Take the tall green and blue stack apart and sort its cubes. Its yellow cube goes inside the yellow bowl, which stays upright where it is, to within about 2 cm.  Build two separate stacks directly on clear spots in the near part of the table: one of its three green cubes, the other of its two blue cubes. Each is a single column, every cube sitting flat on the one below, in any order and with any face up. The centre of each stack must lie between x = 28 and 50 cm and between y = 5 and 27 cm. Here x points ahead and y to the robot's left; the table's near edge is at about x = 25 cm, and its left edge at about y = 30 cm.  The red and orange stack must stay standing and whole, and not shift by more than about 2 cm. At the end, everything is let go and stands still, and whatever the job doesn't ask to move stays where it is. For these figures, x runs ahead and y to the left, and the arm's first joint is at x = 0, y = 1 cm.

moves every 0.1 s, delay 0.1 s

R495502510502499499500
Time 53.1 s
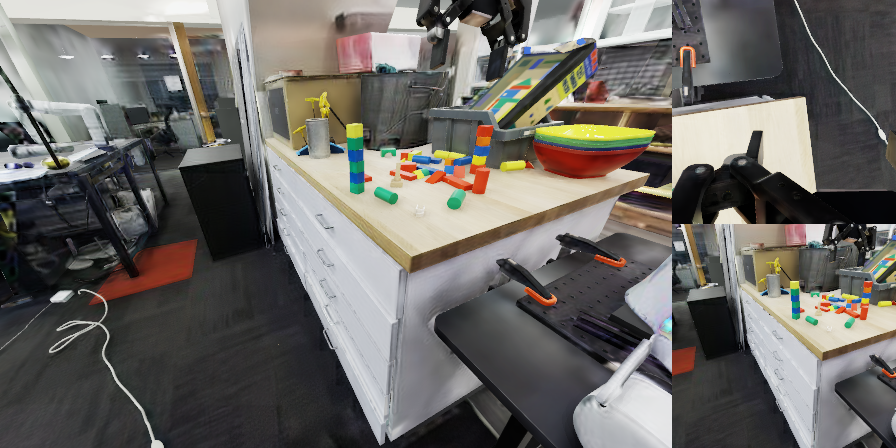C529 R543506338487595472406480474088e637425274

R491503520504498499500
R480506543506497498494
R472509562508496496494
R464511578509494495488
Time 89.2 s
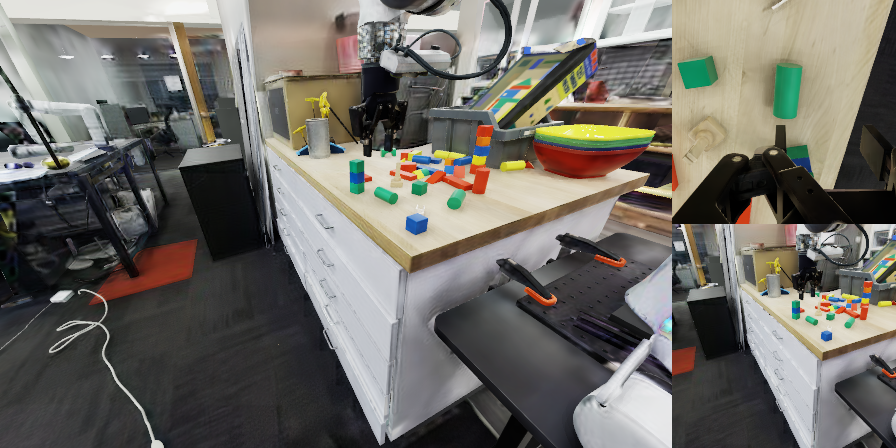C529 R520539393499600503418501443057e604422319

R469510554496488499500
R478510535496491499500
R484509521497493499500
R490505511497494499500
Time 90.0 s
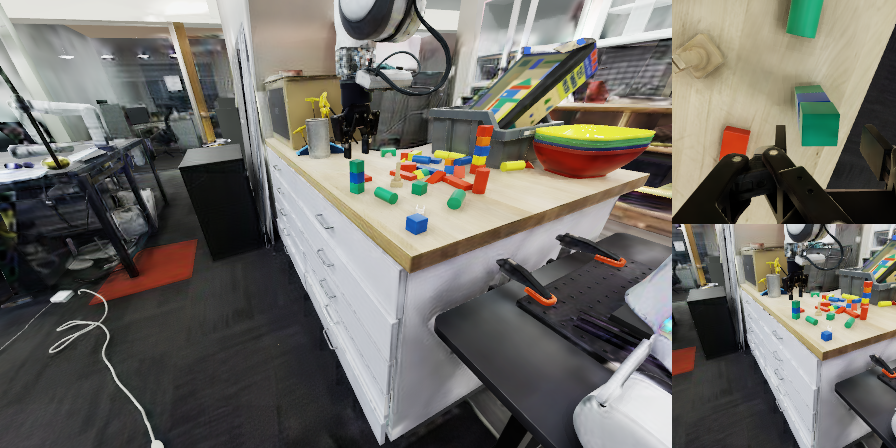C529 R512543407499600501422500437057e595428334

R499498500498496499500
R499499500498497499500
hold
R498501500
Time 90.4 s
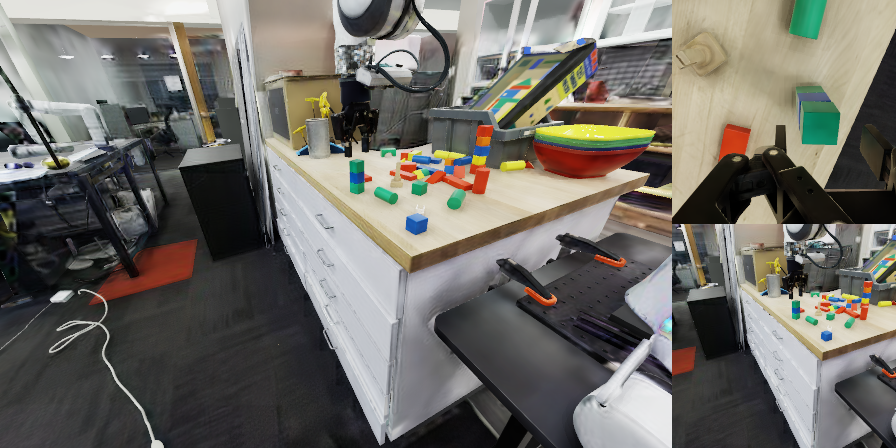C529 R513542408500600500424500435057e595429334

R498501499
R498500498
R499500498
R499499498
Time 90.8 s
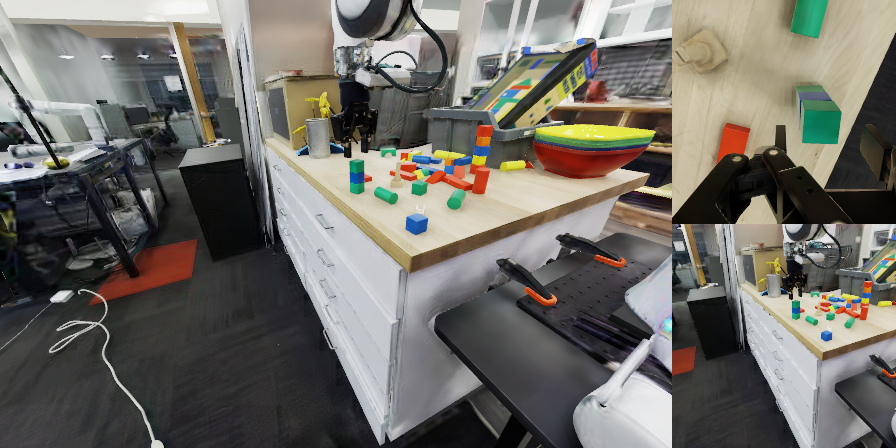C529 R512543408501600500424500435057e595429335

hold
hold
hold
hold
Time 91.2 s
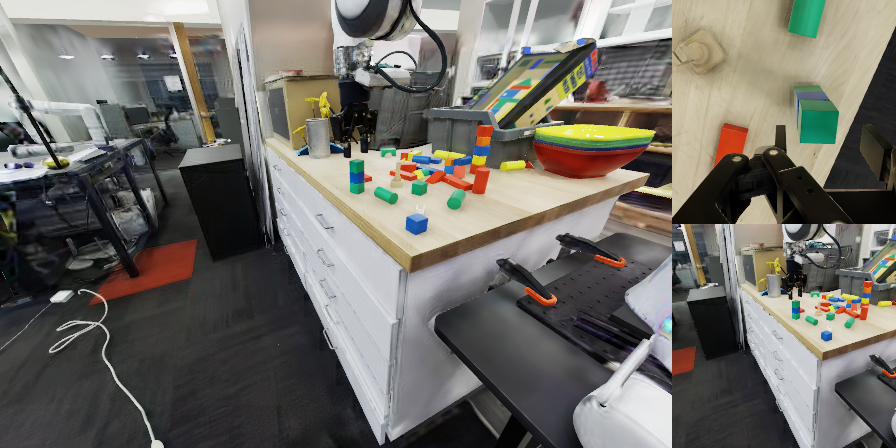C529 R512543407500600500424500435057e595429335

hold
R501508499
R502517499500502500500
R502523498
R501527499
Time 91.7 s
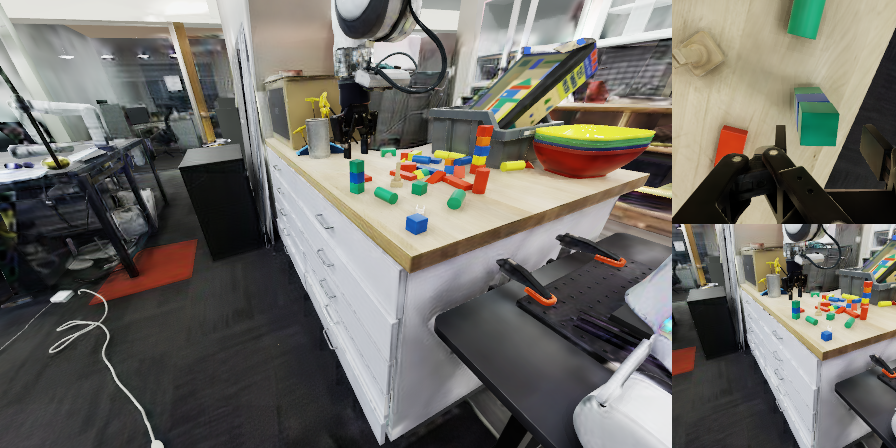C529 R513545407501600498424500435057e594430336

R499523500
R499517501502502501500
R499510501503502501500
R499505501503502501500
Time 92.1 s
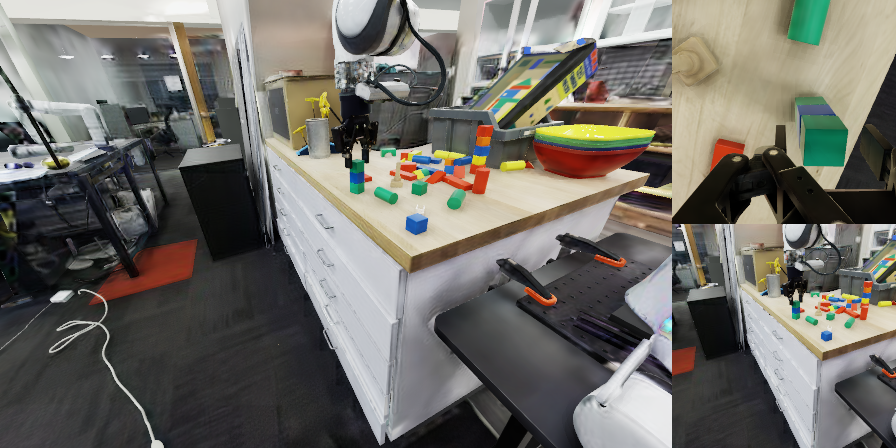C529 R513550407501600497424499435057e593431337

R499503501503502501500
R500503501503502501500
R500503501503502501462
R501503500502502501462
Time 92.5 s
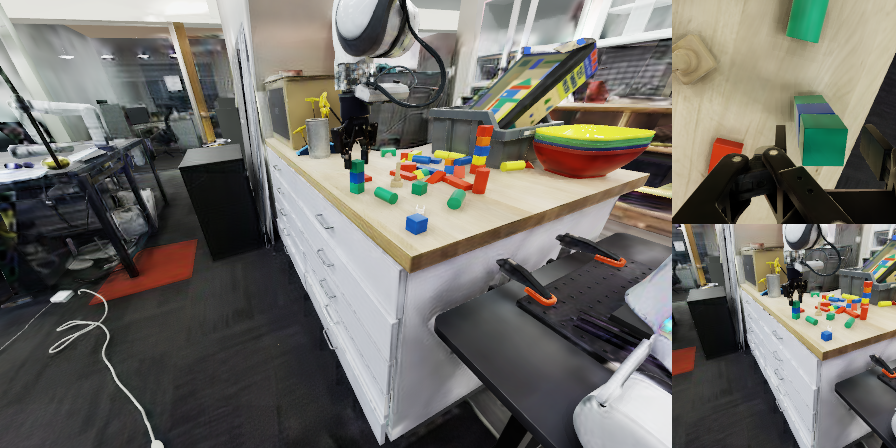C529 R512550407500600498423499436054e593431337

R502502500502501500466
R502500500502500499477
R502499500501500499487
R502498500501500499491
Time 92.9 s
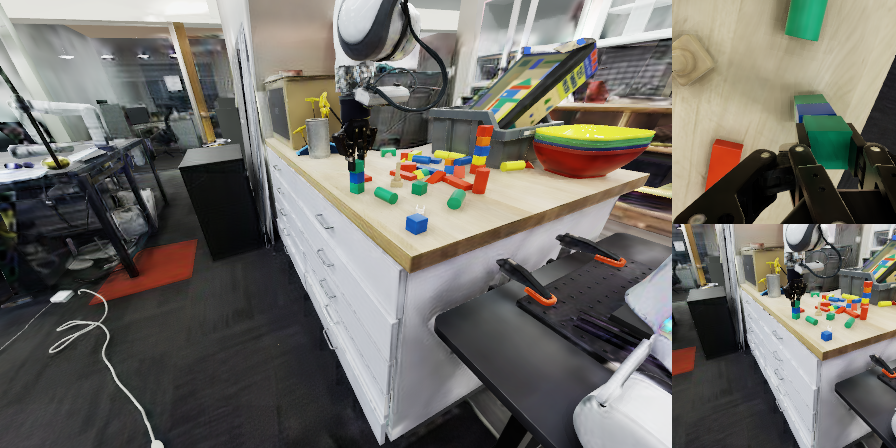C529 R512551407500600500423500437029e593431337

R502498500500500500491
R502499500500500500491
hold
hold
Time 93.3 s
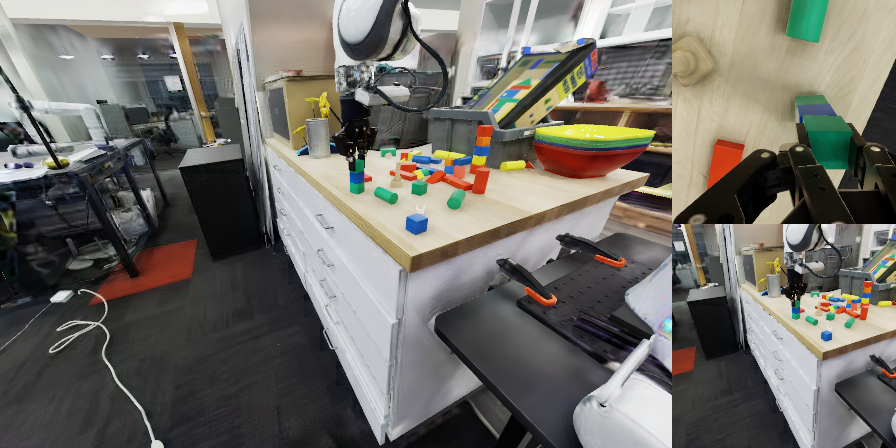C529 R512551407500600500423500437029e594430336

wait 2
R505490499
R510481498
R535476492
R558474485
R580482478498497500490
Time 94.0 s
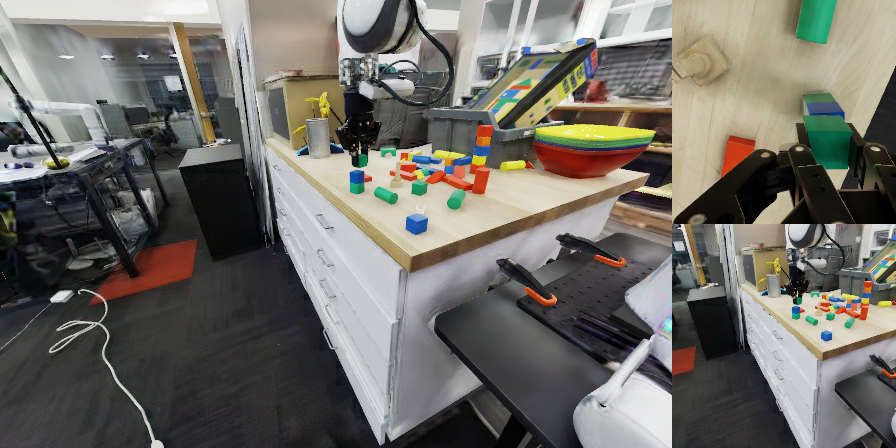C529 R521546407500600501422501438029e599427331

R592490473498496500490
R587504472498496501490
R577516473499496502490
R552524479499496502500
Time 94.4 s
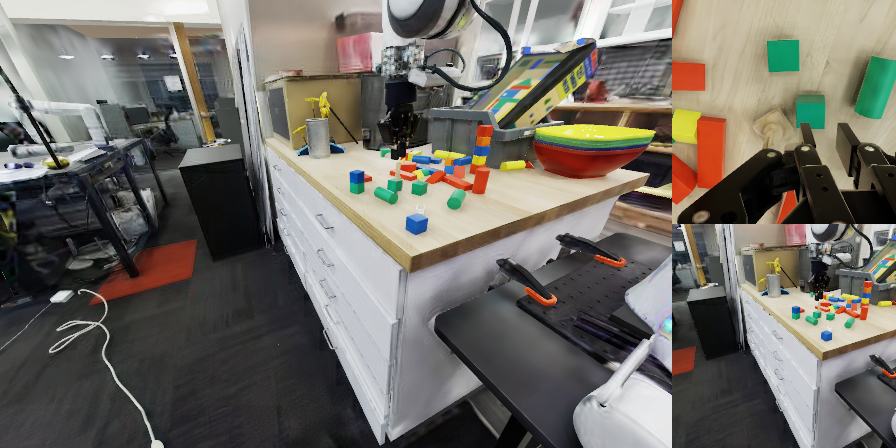C529 R547547401502600500423502436019e607421321

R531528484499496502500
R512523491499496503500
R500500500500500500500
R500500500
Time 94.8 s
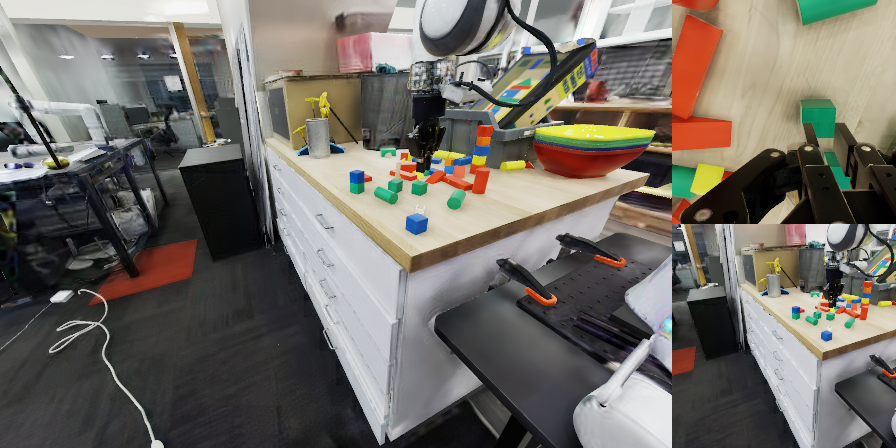C529 R554553398502600500424502435019e610420318

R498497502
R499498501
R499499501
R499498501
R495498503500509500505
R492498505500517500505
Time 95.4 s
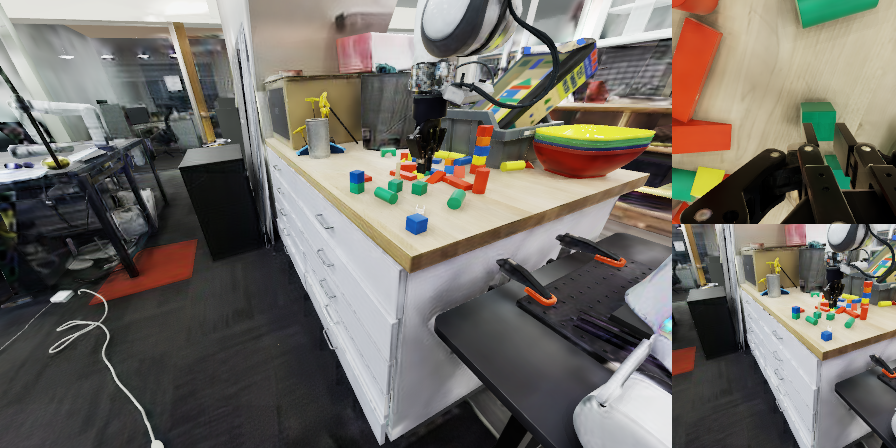C529 R554553398502600501421502439022e610420318

R485497509500528500510
R478497513500535500506
R472498516500542500511
R468500517499546500506
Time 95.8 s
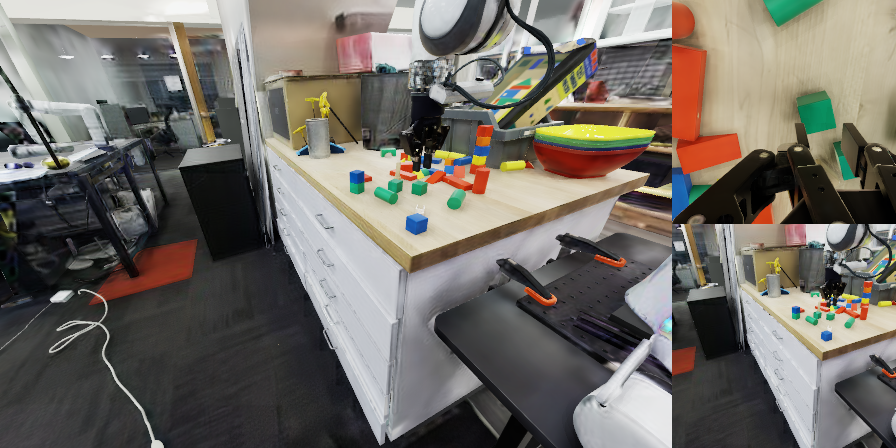C529 R551551400501600502406502466030e609420319

R469502515498549500512
R471503514497551500507
R475503512497551500509
R479503511497551500500
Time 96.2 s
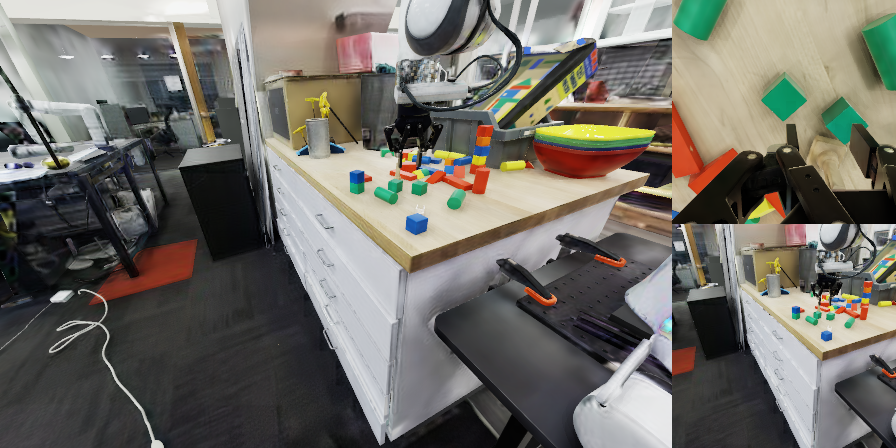C529 R544551403500600502401499517044e607422322

R483503510497549500500
R486503509497546499500
R488503507497540499500
R489503506498536499500
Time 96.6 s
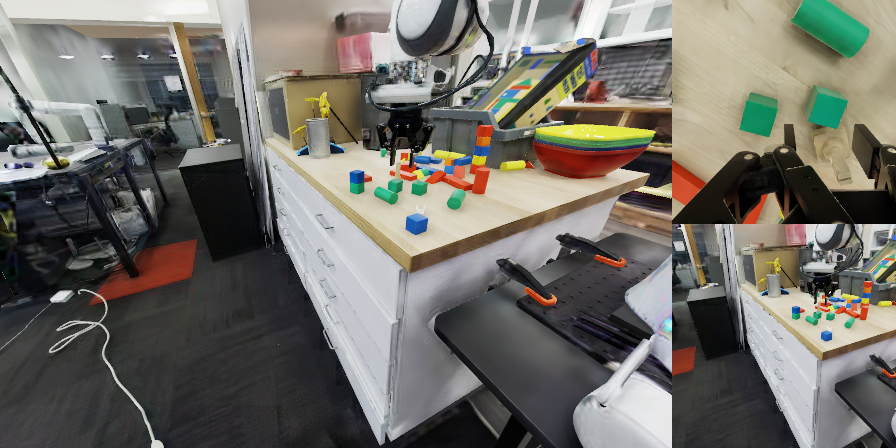C529 R541551405499600502421498561046e605423325

R491503505498524498500
R493503504498513498500
R494503503497505498500
R495504503497502498500
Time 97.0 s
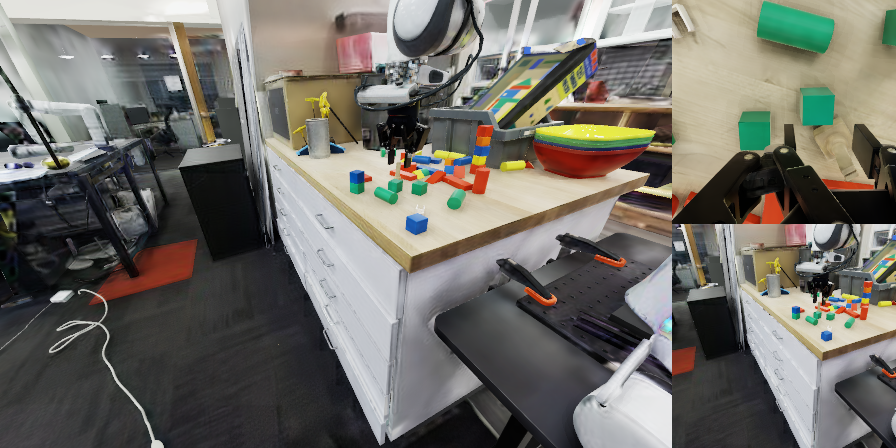C529 R540551406499600502434498575046e604423326

R496504503497501498500
R495504503497501498500
R495503502
R496502502
